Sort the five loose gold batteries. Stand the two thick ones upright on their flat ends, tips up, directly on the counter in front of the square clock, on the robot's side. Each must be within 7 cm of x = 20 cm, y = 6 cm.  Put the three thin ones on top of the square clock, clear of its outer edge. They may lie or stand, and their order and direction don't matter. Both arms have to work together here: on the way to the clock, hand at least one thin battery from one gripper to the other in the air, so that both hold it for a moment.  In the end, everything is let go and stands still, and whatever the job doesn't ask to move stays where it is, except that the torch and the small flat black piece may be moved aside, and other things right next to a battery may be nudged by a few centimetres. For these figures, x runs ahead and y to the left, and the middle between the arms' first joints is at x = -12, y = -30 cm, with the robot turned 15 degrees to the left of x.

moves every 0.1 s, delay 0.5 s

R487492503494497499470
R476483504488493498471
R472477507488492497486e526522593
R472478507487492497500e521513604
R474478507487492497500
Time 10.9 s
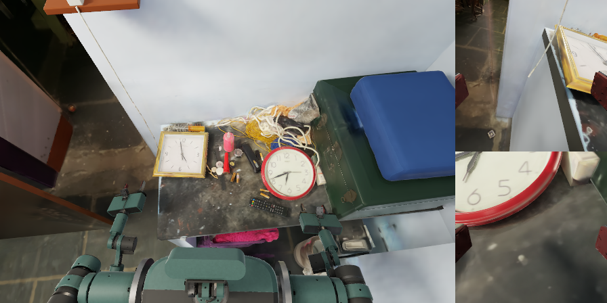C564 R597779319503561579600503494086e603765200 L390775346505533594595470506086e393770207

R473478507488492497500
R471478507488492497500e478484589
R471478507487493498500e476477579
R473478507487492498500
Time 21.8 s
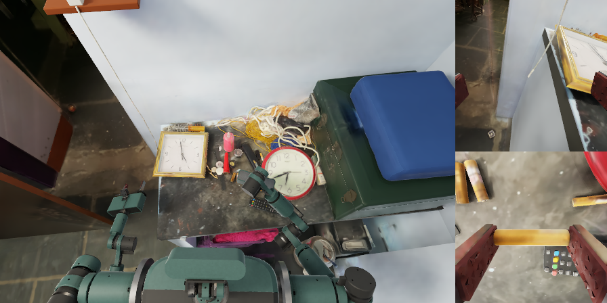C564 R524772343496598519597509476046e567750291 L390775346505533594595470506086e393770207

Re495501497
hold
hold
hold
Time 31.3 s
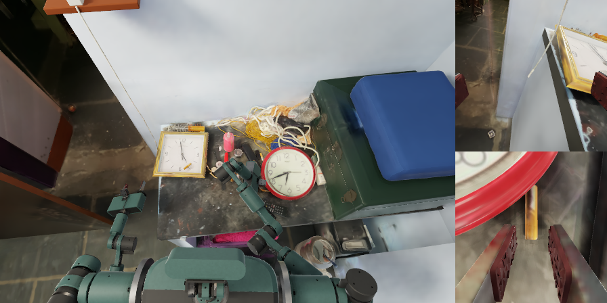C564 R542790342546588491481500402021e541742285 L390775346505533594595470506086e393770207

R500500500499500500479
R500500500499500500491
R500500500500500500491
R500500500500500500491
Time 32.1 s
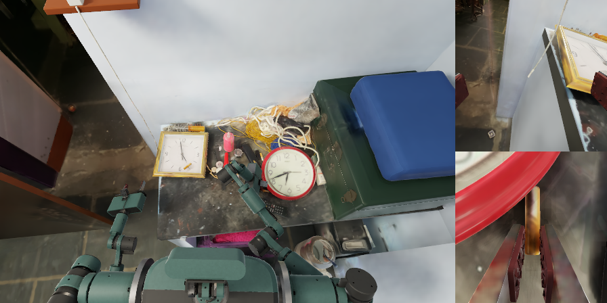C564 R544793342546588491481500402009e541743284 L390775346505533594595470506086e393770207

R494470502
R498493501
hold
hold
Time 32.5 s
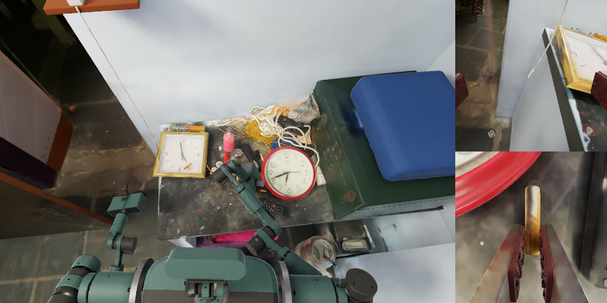C564 R538785341546588491481500402009e539740285 L390775346505533594595470506086e393770207

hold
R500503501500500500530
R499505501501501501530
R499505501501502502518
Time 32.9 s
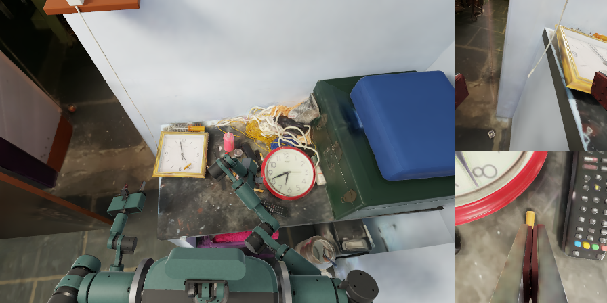C564 R536777341546588491480500402000e537736287 L390775346505533594595470506086e393770207

R499504501
R500504501500501501500
R500504501
R500503501500501501500
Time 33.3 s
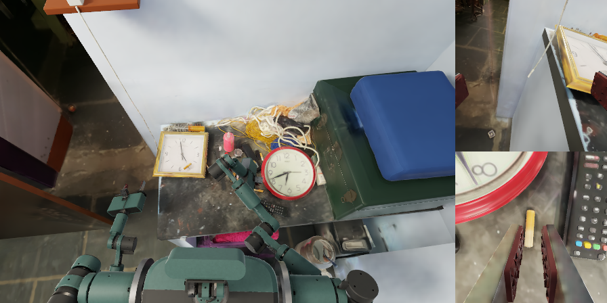C564 R536778341546588491480500402029e537736287 L390775346505533594595470506086e393770207

R500502501
R499503501500501501500e506502504
R499503501e507502504
R501503501500500501500
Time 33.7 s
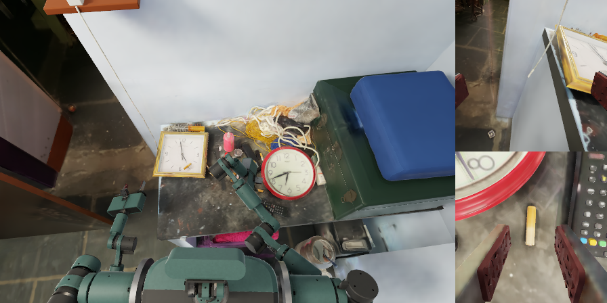C564 R536780342544589491479500402029e538737287 L390775346505533594595470506086e393770207

R500503501
R499503501501501501500
R499503501
R500503501500501501500
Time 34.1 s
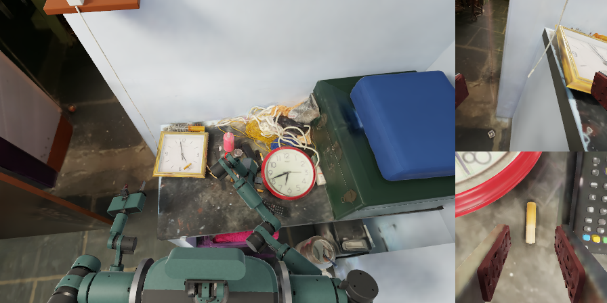C564 R536781342542590490477500403029e539737288 L390775346505533594595470506086e393770207

R500503501
R499502501
hold
hold
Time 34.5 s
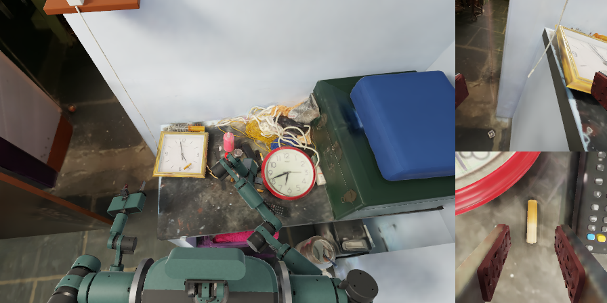C564 R535782342541591491477501403029e540738288 L390775346505533594595470506086e393770207

hold
hold
R502505499500501502490
R504511499501501504490
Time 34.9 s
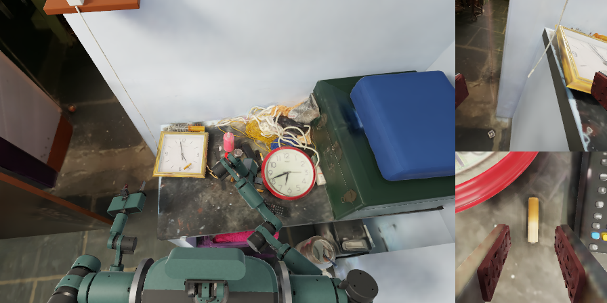C564 R535783343540591490476500403029e540738288 L390775346505533594595470506086e393770207

R505513499501500504500
R505513498501500504500
R505511499501501503500
R505511499
R505512499
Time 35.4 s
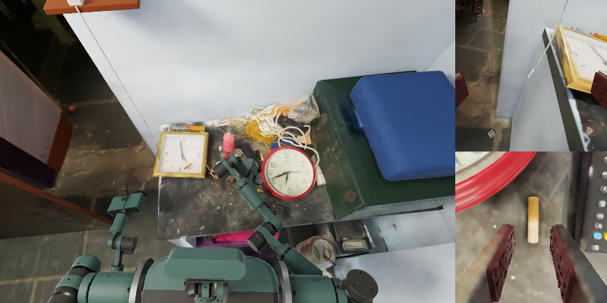C564 R536786342537592490475500403021e541740287 L390775346505533594595470506086e393770207

R504510499
R502505499
R500503500
R500502500500500500480
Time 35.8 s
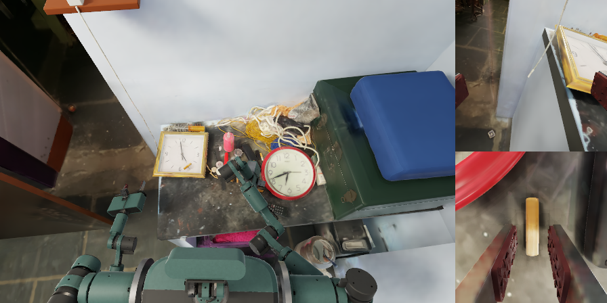C564 R538791342533594491474500403020e543744284 L390775346505533594595470506086e393770207

R500501500500500500480
R500500500500500500491
R501500500500500500491
R500500500500500500491
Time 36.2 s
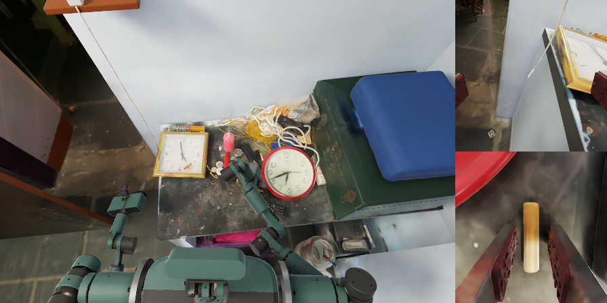C564 R539794342533594491474500403020e544746284 L390775346505533594595470506086e393770207

R497485500
R495471501
R494458502
R493449502
R495469502
R499493501
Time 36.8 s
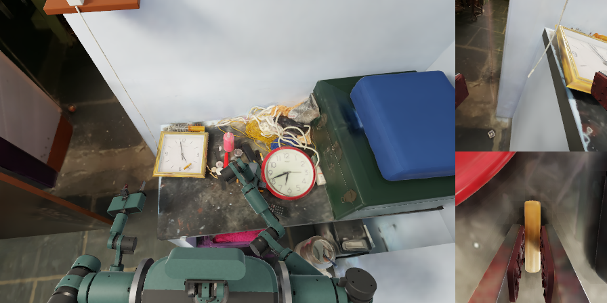C564 R539792342533594491474500404009e543744285 L390775346505533594595470506086e393770207

hold
hold
hold
hold
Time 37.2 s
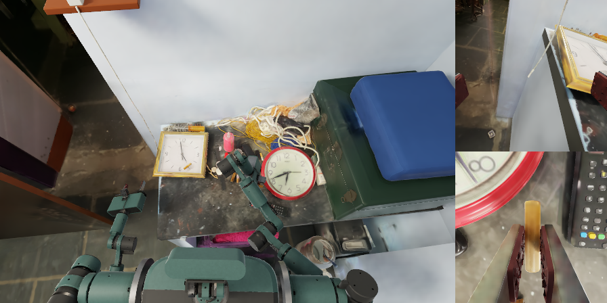C564 R536775343534594492474501404009e541738288 L390775346505533594595470506086e393770207

R498500503501498500491e500500501
R495500512503493501491e502500501
R490499523506486502491e503500502
R485498531509479502491e504500502
R478496538512473501491e505501502
R470494542513468499491e506500503
R463492543514464497491e506500504
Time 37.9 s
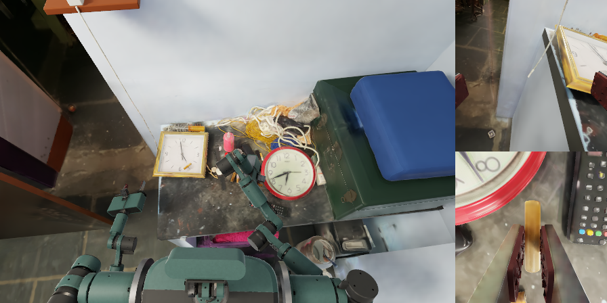C564 R535775345533594495479502402009e541738289 L390775346505533594595470506086e393770207

R455491541515460495491e506501503
R448492534514458493491e506501502
R442494526514457491491e506501502
R438497517514456489491e506501502
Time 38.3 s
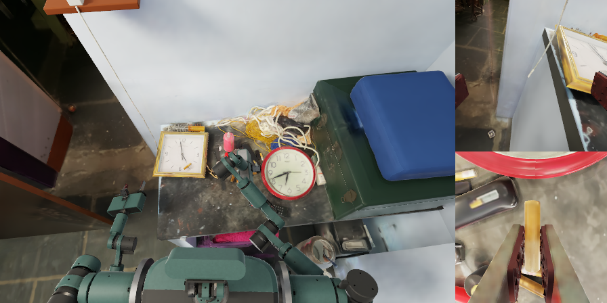C564 R526773362528593524520519404009e543738290 L390775346505533594595470506086e393770207

R437502508513458487491e505501502
R438506499513460487491e504501501
R442511490511462487491e504503500
R450515485510467488491e503502500
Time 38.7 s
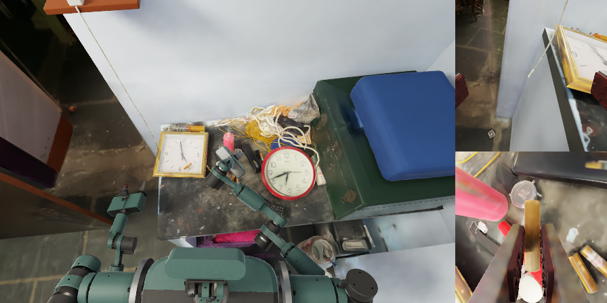C564 R503769378511581557576530442009e546738291 L390775346505533594595470506086e393770207

R457516483509472490491e503503500
R467516483507477492491e502502499
R477512486504483494491e502502500
R488508492502491496491e500500500
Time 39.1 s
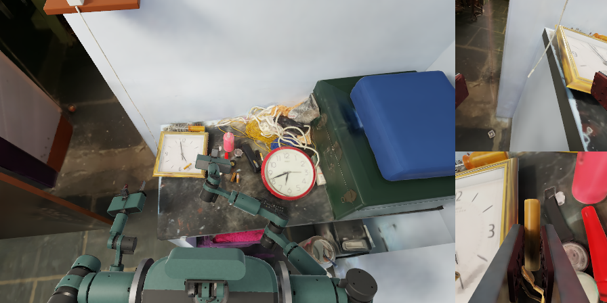C564 R475772379485570570599516505009e548739291 L390775346505533594595470506086e393770207

R495503497501497499491e500500500
hold
hold
hold
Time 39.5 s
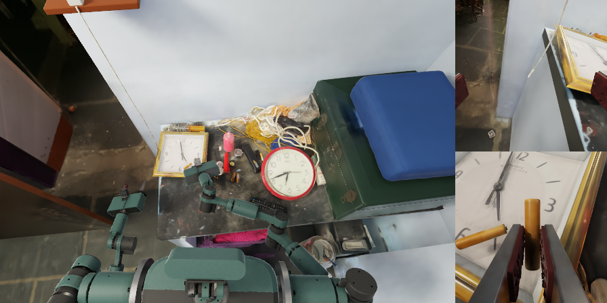C564 R460778372469566569591501541009e549740291 L390775346505533594595470506086e393770207

hold
R500500500500500500517
R500500500500500500517
R500500500500500500508
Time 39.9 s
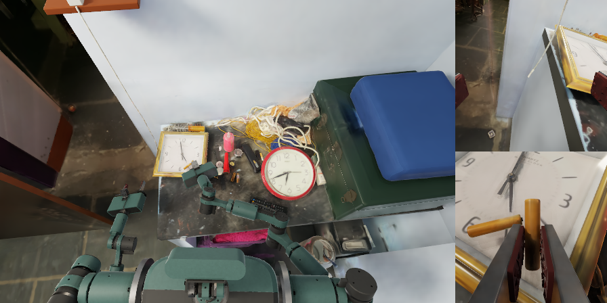C564 R459779371468565568590500543009e549740291 L390775346505533594595470506086e393770207

hold
hold
hold
R503486494
R506472489
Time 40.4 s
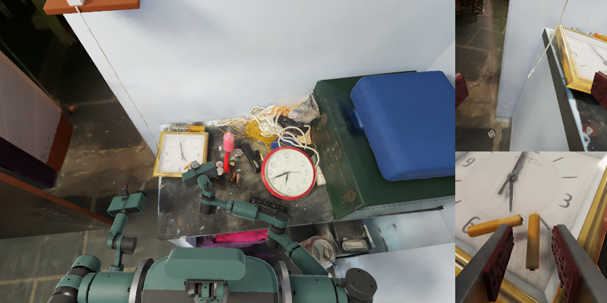C564 R459779371468565568590500543025e549740291 L390775346505533594595470506086e393770207

R523470488495504496500
R540471488490508491500e498494504
R544470488489509490500e492491502
R542470486488510490500
R523483492494506494500
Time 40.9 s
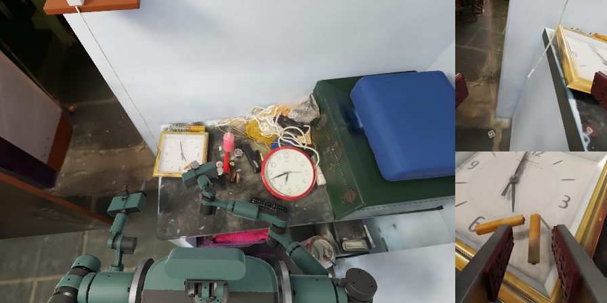C564 R460773368467565568590500543025e550739292 L390775346505533594595470506086e393770207

R503495499
hold
hold
hold
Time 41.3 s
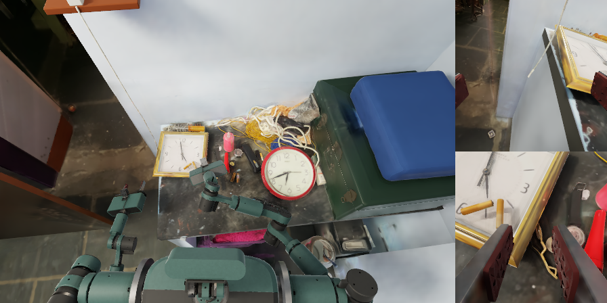C564 R479761363487580559595493531025e550736294 L390775346505533594595470506086e393770207

R517508513498501498500e508502504
R560528545495504494500e527506513
R609546571491509490500e548508520
R639551573488511489500e557506520
R634543556489510492500e554504515
R591526531493507496500e537502508
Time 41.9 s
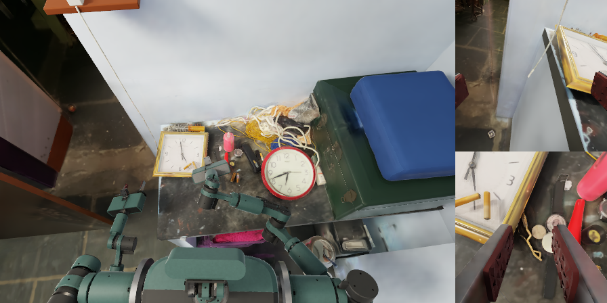C564 R482760364489581558595491530025e554735297 L390775346505533594595470506086e393770207

R535509510497503499500e514501503
R505501501
hold
hold
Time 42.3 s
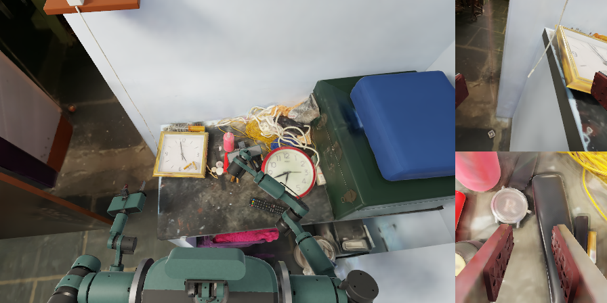C564 R536781391509589544596481520025e569737303 L390775346505533594595470506086e393770207

hold
R500506502500500500481
R501511504501500500481
R501513505500499500494
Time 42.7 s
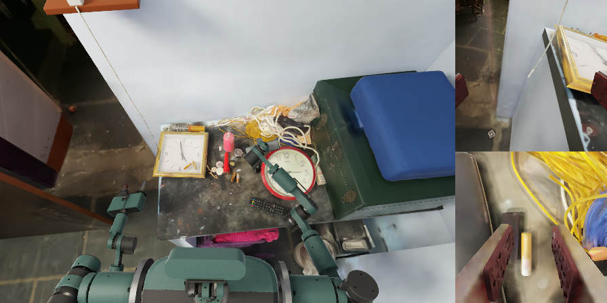C564 R545783393511590541596481518025e576737304 L390775346505533594595470506086e393770207

R501513505
R501509503
R500509504
R501511506
R501509505
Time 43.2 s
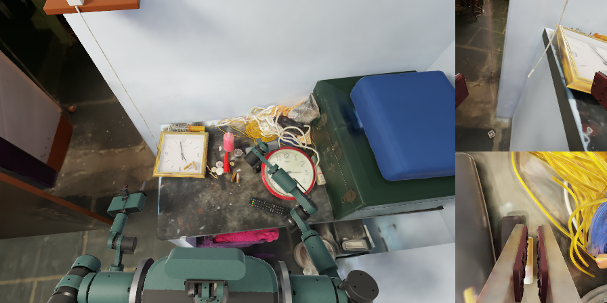C564 R545787395510590542596481518003e576737304 L390775346505533594595470506086e393770207

R500505502
R500503501
R497501499500500500516
R494499497500500500516
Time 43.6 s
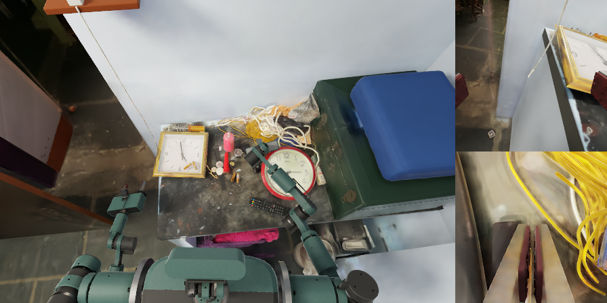C564 R545791397510590541596481519002e575737304 L390775346505533594595470506086e393770207

R497500492498500502500
R502502488495501505500
R504503487494501505500
R503502489495501504500
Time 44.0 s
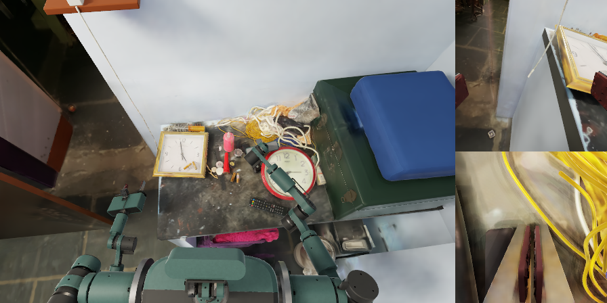C564 R545793398510590542596481519014e574737304 L390775346505533594595470506086e393770207

R501501495497500502500
R501501499e505497502
R500501500500500500481e505498502
R501501500500501500481
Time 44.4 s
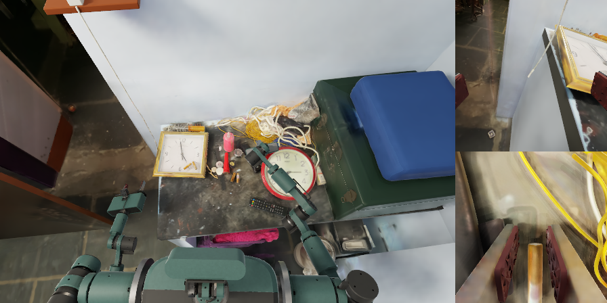C564 R544793393505593537597487519018e575738303 L390775346505533594595470506086e393770207

R500500500500500500491
R500500500500500500491
R500500500500500500491
R500485498 L518487509496505495460
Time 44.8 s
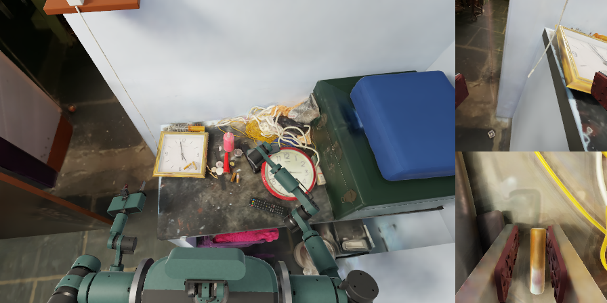C564 R544793392503594534597490520009e577738303 L390775346505533594595470506086e393770207

R500471495 L536474518492510490460
R483468486500502508491 L541467522492511489460
R467469477500504515491 L541467521492511490476
R463470474499504517491 L541467522493512490489
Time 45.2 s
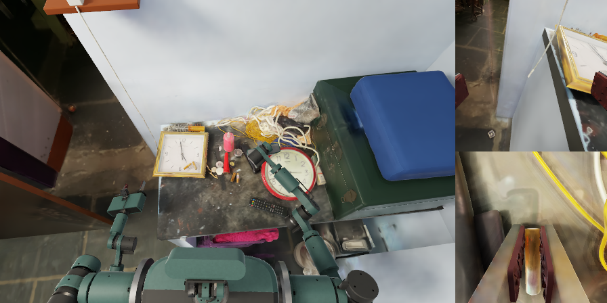C564 R544793392503594534598490519009e578738304 L390775346505533594595470506086e392772211

R462471474499504518491 L540467522493512489500
R479483486500502510491 L525477514495507493500
R496497497 L511487507499503497500
Re493503497 L507494504499502498500
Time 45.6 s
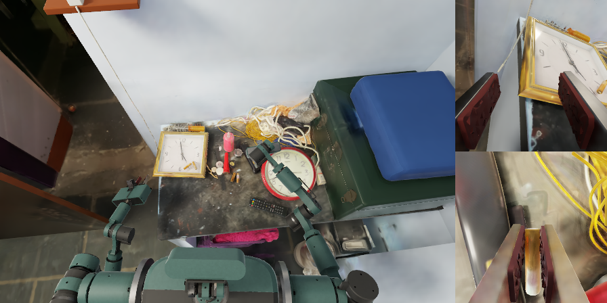C564 R537780386494594534599501516009e579738304 L407764353525544586590456497033e387776231

Re492503497 L507495504499502499500
L506495503499502499500
L505495503499501498500
L504496503499501499500
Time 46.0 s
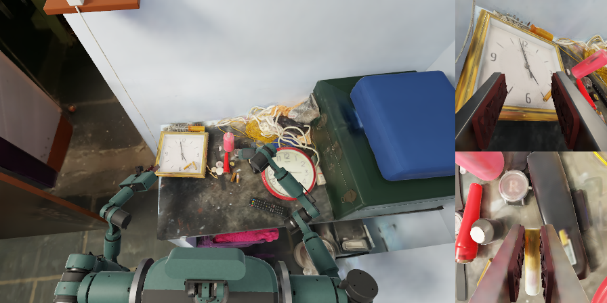C564 R527773380480592535598517512009e578742301 L419754359540546579583446490030e385776253

L504497502499501499500
L504496502
Re492502497 L503497502499501499500
Re492503497 L503498502
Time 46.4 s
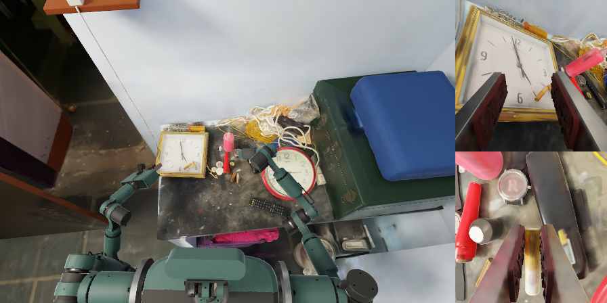C564 R527773380480592534598517513009e577742301 L422753360543547577582444489030e385776257

L503498501500501499500
L502498501
L502498501499501499500
L503498501
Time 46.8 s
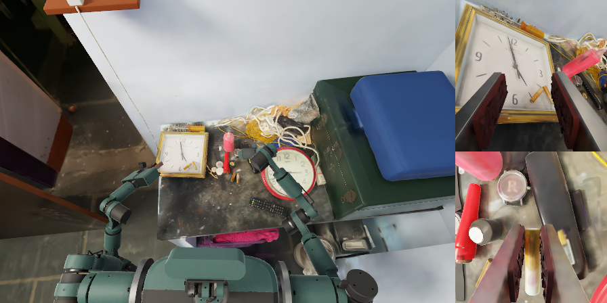C564 R528773380480592535598516512009e577742301 L424752361545548576581442489030e385775260

L503498502
L502498501499501499500
L502498501
L502498502
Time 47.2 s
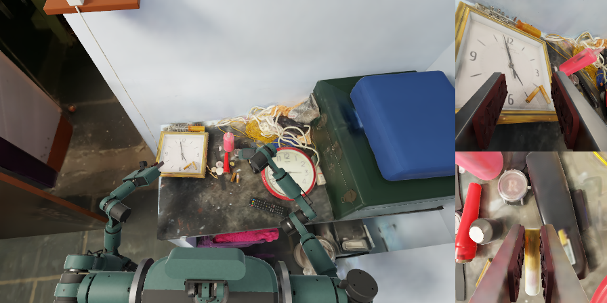C564 R528773380480592535598517512009e575743300 L425751362546548575580441488030e385774262

Re494501498 L502498501
Re494501498 L502498501500501499500
L502498501
hold
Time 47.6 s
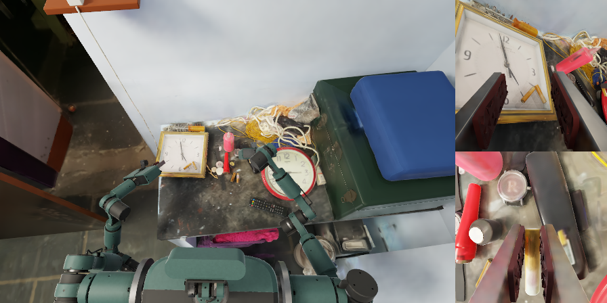C564 R528773380480592535598517512009e575743300 L426750362548548574579440488030e385774264

hold
hold
hold
hold
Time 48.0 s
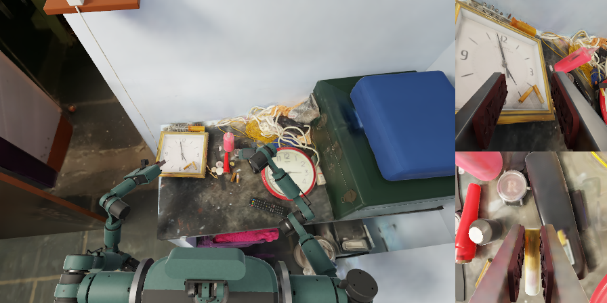C564 R527773380480592535598517513009e574743300 L427750363548548573579440487030e385774265

R485503492501500503491e494506494
R448508472502502511491e481521476
R408506447502503522491e466533456
R390491427500505531491e457535439
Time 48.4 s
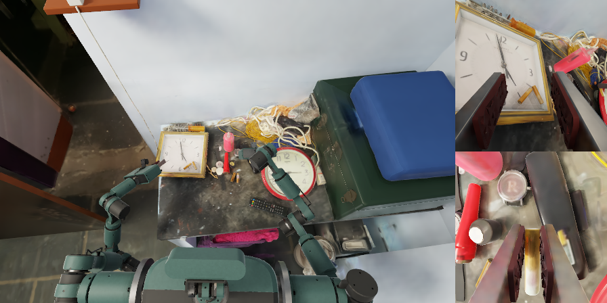C564 R528773380480592535598517512009e573744298 L427749363548548573579440487030e385773265

R397471422497507535491e456528433
R422460434495508533491e463517440
R457468460495506522491e477508462
R485487486498502508491e491501486
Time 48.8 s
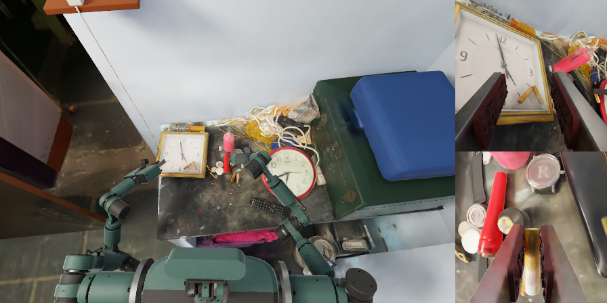C564 R506775368466586538594533510009e566751288 L427749363548548573579440487030e385773265

R498498498
hold
hold
hold
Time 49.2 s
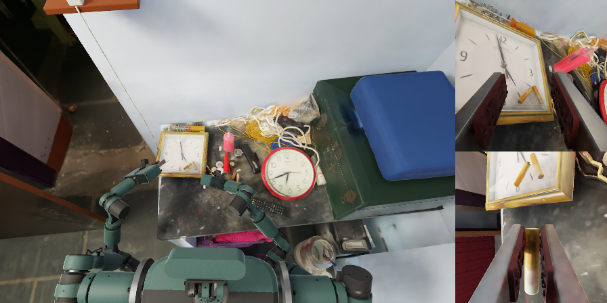C564 R471761343435565540570571498009e552760268 L427749363548548573579440487030e385773265

L501505500497500499500e505500502
L504516498491502497500e520500504
L511528492485505493500e538499505
L523532483481509487500e553496505
L539528471479515482500e562490506
L553515461481520477500e566484506
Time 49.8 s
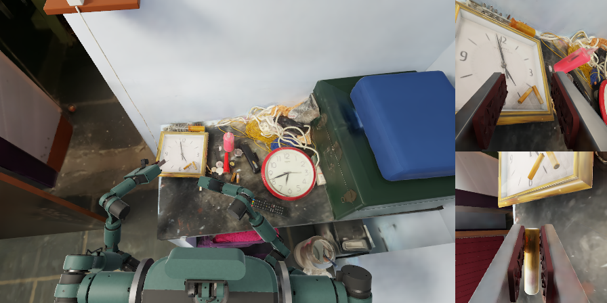C564 R471760342435564540570572498009e550761265 L427750363549549572579439488030e388773265

L561498455486523473500e564479504
L558485455491522473500e556476502
L545480462495518477500e543479501
L527484476498511485500e526486500
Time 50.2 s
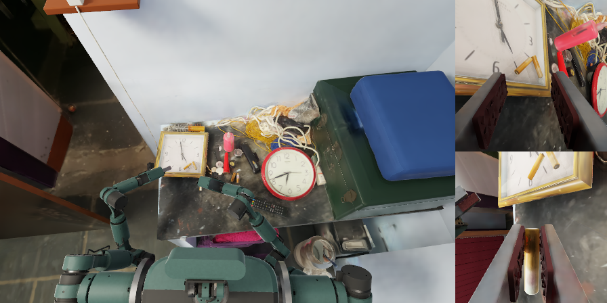C564 R471760342435564540570572498009e550761265 L436764355566557548566425497030e406771267

L510492492500504494500e510494500
L502499499
hold
hold
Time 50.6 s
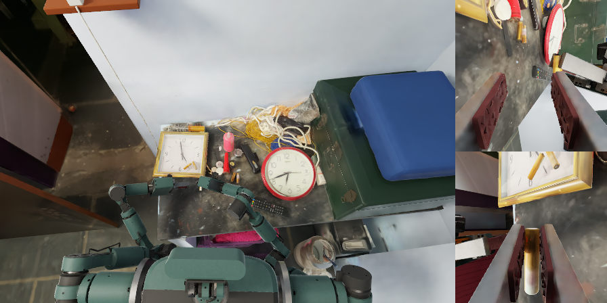C564 R471760342435564540570572498009e550761265 L459761335594532514533406495030e428764268

hold
L510503501e506498496
L530509503e517495488
L534509503e519494487
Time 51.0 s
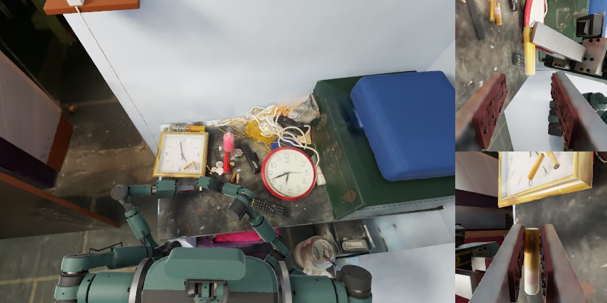C564 R471760342435564540570572498009e550761265 L461759333596527511528404494030e434761267

L516504500e510497493
L503501500
hold
hold
hold
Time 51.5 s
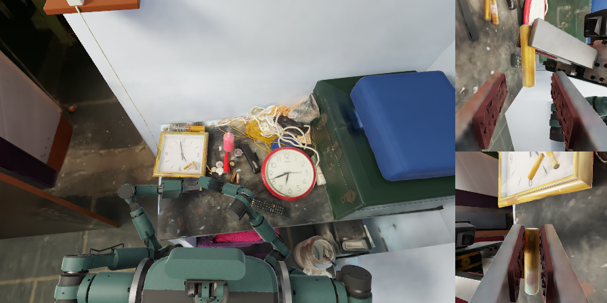C564 R471760342435564540570572498009e550761265 L471761334596527510528404494030e437760265

L500500500500499500471
L500500500500500500471
L500501499500500500487
L500500500500500500492
L500500500500500500492
